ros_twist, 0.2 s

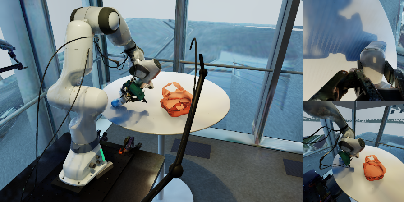R 498 49 65, 1 65 -76, 1 76 65, 40. Camera -706 -585 782, 82 31 -48, 35 -94 -1

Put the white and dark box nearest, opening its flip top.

twist: {linear: {x: 0.000, y: 0.001, z: -0.002}, angular: {x: 0.00, y: 0.00, z: 0.00}}
gripper: {position: 0.000}
